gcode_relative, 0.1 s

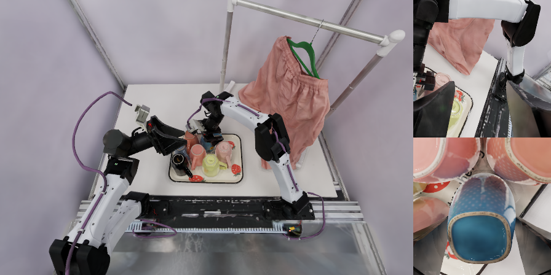R 325 29 71, -27 42 -87, 89 45 -6, 79. L 195 118 320, 35 -93 11, -82 -25 51, 60. Camera -112 16 856, 49 3 -87, 1 -100 -3

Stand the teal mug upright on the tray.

T1 G91 G1 X0.2 Y0.2 Z-1.8 A0.1 B0.0 C0.0 S79.5
T2 G91 G1 X0.0 Y0.0 Z0.0 A0.0 B0.0 C0.0 S60.1
